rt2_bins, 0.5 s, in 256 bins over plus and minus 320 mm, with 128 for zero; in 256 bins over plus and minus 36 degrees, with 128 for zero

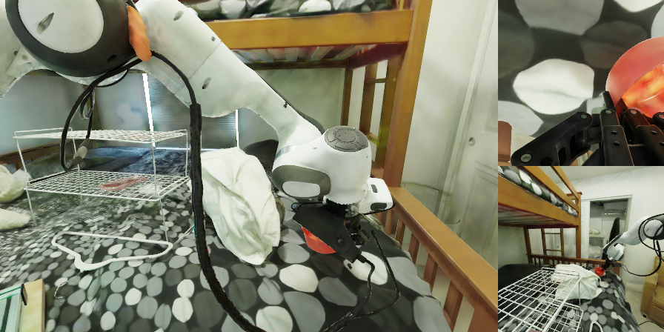R 753 -169 119, 43 21 -88, -6 98 21, 6. Camera 228 -480 502, 56 77 -30, 80 -60 -1

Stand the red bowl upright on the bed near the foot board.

0 127 130 117 128 128 128 254
